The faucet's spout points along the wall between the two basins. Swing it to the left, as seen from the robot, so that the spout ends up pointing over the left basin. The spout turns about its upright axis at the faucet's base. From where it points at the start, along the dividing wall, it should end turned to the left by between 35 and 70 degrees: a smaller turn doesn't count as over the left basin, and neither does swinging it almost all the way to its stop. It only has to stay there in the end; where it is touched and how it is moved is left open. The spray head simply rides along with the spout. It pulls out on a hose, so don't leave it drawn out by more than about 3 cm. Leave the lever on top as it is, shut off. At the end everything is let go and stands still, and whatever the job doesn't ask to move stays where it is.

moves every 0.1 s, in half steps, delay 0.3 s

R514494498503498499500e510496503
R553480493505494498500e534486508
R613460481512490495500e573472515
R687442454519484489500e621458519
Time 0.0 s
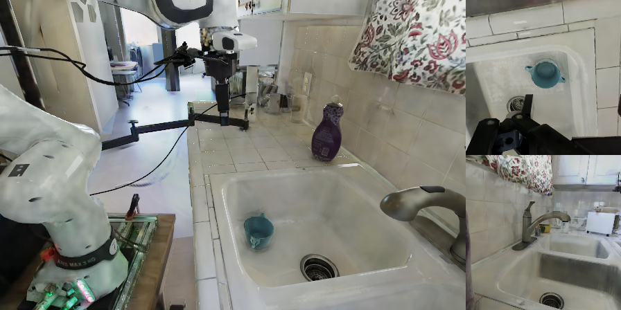C528 R496556402507600498498503600087e382486353

R755432410521482486500e668452518
R707452419513486491500e646462514
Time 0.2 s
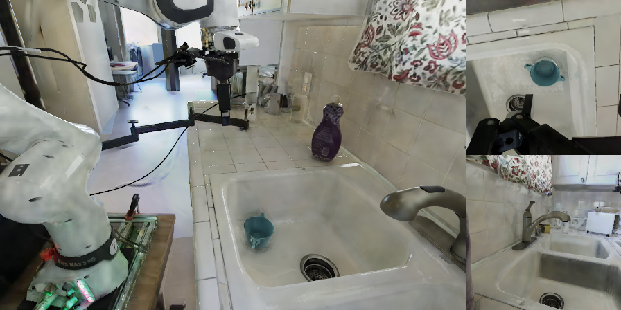C528 R500555402509600500496501600087e384485353

R732462380511488488500e671468504
R754470338505486482500e686480492
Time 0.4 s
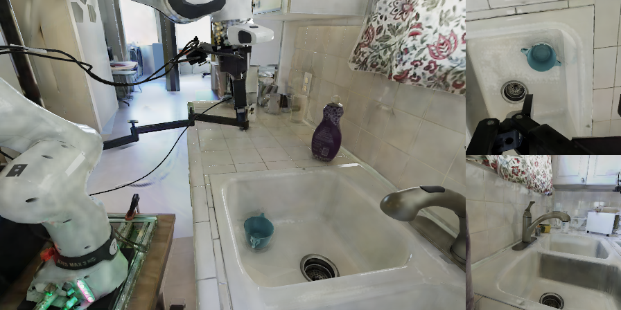C528 R514549397514599506492495600087e391483354

R698474367501488485500e644490490
R710482318496490482500e659500478
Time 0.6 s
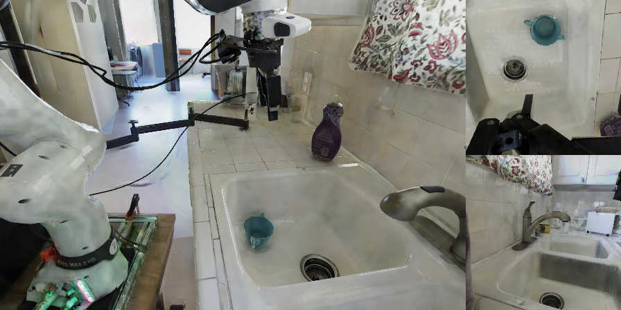C528 R530547389516598511490491599087e402480355

R707494284490492479500e660512467
R658494331490494484500e622514472
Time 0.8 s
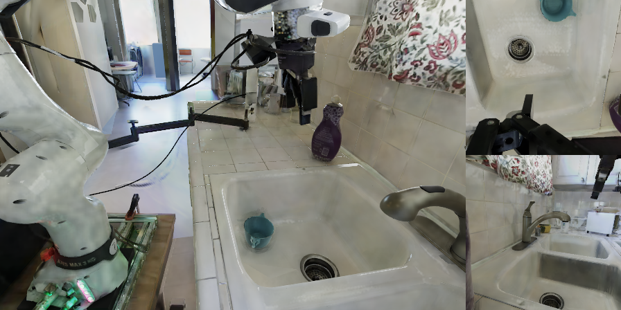C528 R547545377521597513487490599087e412479354

R645504313488494485500e622520468
R622506327487494486500e607524467
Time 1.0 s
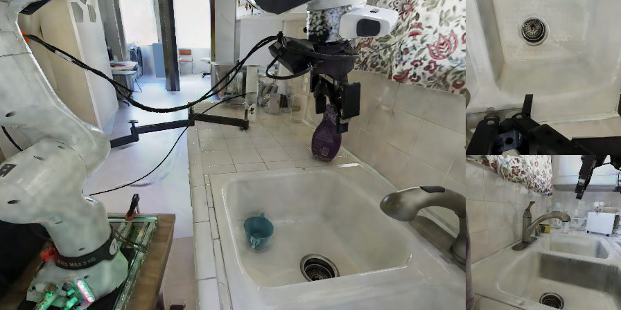C528 R560544364526596513485491598087e422479352

R599502355486494488500e586522472
R565498403490496493500e559516481
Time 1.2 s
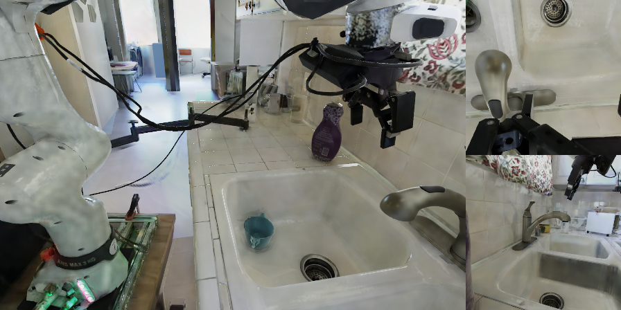C528 R570545349529595511485493599087e431480350

R540494453493496496500
R523490485495496497500
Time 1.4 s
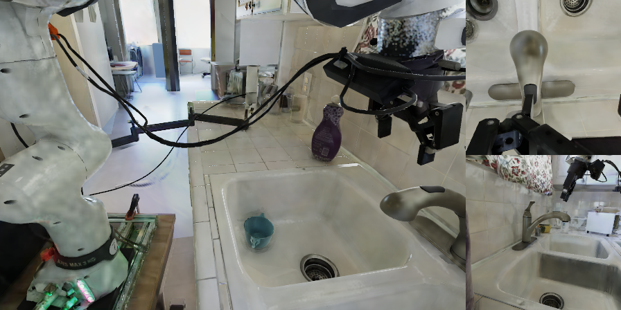C528 R578546337532594509484496599087e437481348

R515488497495496497500
R509490496
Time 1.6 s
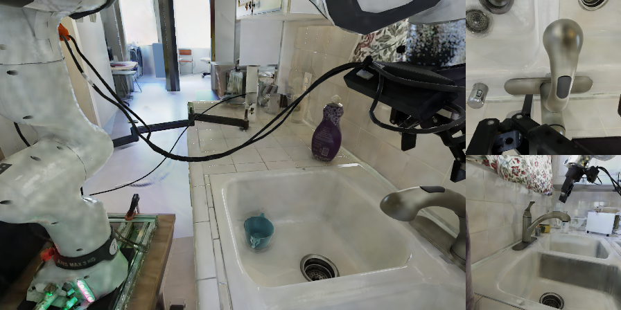C528 R581547331533594508484497599087e440482347

R508492493
R506494492
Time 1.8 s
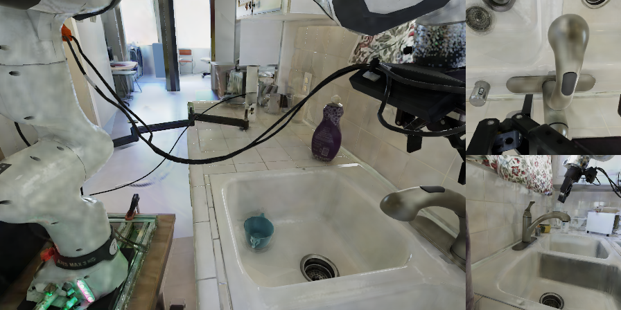C528 R582547332533594508483498599087e441482347

R506498492
R504500493
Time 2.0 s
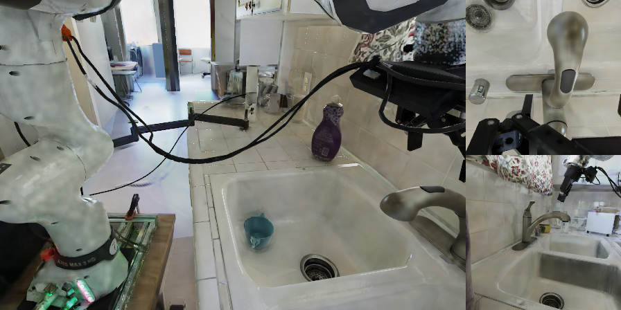C528 R582546332533594507483499598087e441482347

R502502496
hold
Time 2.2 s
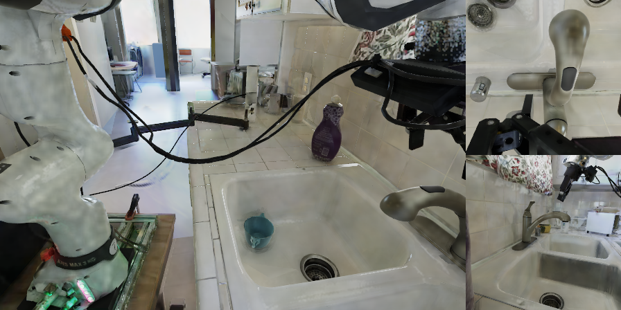C528 R582545331534594506482500598087e441483347

hold
hold
